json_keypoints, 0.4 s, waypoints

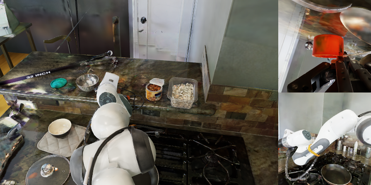R 857 348 207, 86 32 -38, -45 84 -30, 6. Camera -46 -3 882, 78 14 -61, 18 -98 0
{"arm": {"points": [753.8, 308.7, 253.1, 863.2, 336.9, 210.7, 851.7, 358.4, 203.1]}}

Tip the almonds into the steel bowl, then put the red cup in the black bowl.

{"arm": {"points": [721.2, 321.5, 316.1, 830.3, 348.6, 272.9, 822.3, 366.4, 268.6]}}
